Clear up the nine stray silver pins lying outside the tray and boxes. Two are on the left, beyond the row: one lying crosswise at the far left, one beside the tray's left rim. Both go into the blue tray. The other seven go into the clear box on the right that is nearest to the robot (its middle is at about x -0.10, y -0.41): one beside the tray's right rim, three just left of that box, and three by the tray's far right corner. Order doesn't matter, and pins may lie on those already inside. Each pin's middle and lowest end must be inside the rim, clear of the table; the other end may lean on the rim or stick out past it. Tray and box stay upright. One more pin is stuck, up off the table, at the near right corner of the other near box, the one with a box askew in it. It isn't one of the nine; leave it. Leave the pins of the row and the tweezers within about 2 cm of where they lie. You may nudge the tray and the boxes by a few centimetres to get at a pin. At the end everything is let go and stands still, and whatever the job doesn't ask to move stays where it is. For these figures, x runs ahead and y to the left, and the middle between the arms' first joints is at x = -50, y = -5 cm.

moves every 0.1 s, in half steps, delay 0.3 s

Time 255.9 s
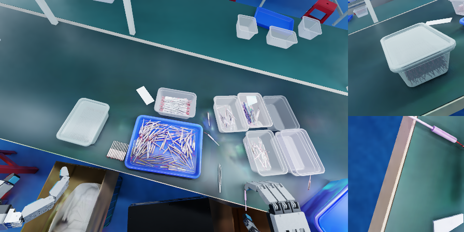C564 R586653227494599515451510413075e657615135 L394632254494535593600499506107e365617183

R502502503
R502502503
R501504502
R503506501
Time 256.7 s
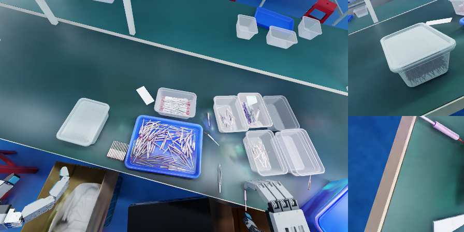C564 R587654228494599515453510412075e658615136 L394632254494535593600499506107e365617183

R500504500
R500504500
hold
R500504500
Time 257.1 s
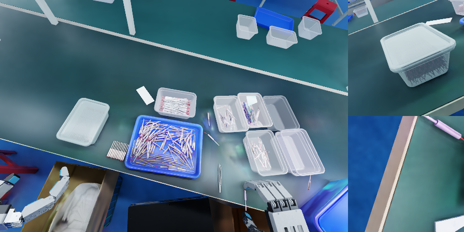C564 R587655228494599515453510413075e658615136 L394632254494535593600499506107e365617183

R500506500
R500504500
R500504500
R500504500
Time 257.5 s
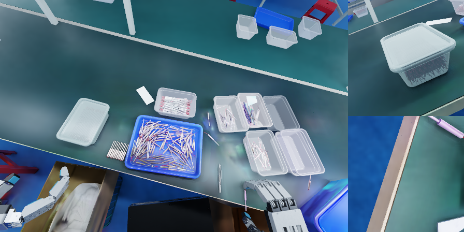C564 R587656228494599515453510413075e658615137 L394632254494535593600499506107e365617183

R500504500
R500504500
R500504500
R500500500
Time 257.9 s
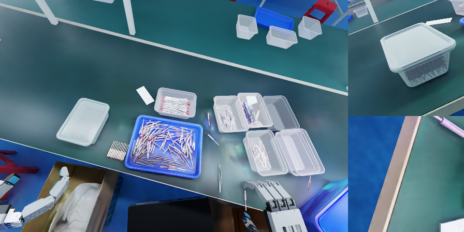C564 R587657228494599515453510413075e658615137 L394632254494535593600499506107e365617183

hold
hold
hold
R500500500500500500477
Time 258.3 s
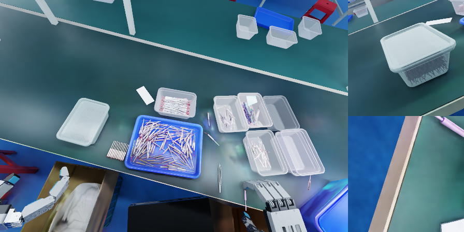C564 R587657228494599515453510413075e658615137 L394632254494535593600499506107e365617183

R500500500500500500477
R500502500500500500490
R500504500500500500494
hold
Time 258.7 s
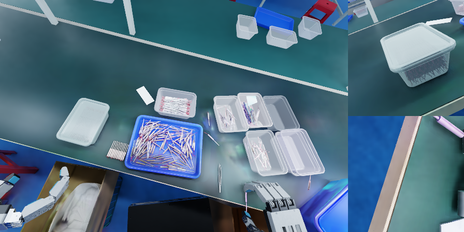C564 R587657228493599515453510413053e658615137 L394632254494535593600499506107e365617183

R500500500500500500507
R501494502
R500490500
R500482500
